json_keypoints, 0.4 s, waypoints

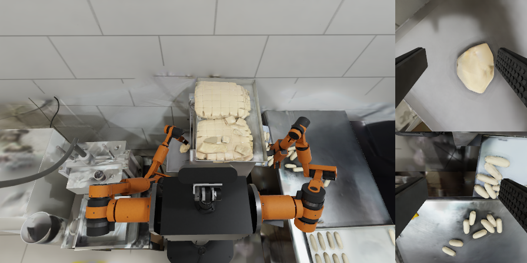R 311 -388 353, 4 2 -100, 100 1 4, 72. L 590 115 83, 27 -24 -93, -67 -74 -1, 71. Camera -148 37 1492, 50 -2 -87, -2 -100 1
{"right": {"points": [306.3, -390.0, 472.6, 264.9, -388.4, 350.9, 357.1, -387.8, 354.5]}, "left": {"points": [557.4, 143.5, 194.8, 559.2, 81.2, 82.6, 620.5, 148.7, 83.2]}}

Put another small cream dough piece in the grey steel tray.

{"right": {"points": [305.6, -392.0, 472.5, 264.2, -390.5, 350.7, 356.4, -389.8, 354.4]}, "left": {"points": [587.1, 152.3, 350.5, 583.5, 91.8, 237.1, 651.4, 154.3, 239.1]}}
